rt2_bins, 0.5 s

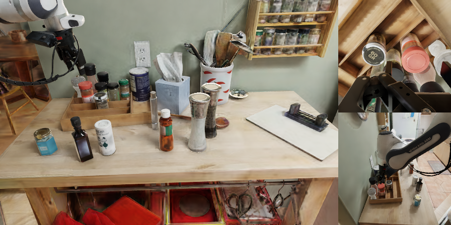R 454 329 191, 14 4 -99, -20 98 1, 72. Camera 176 -568 494, 55 66 -50, 76 -65 -3

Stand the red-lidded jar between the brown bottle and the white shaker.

0 136 135 130 128 127 135 45
